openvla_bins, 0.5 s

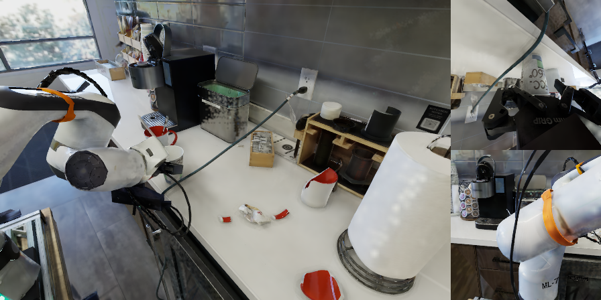R -193 49 728, 15 4 99, -98 -14 15, 88. Camera 534, 1 -83 -56

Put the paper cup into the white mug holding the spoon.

130 128 139 128 128 127 255
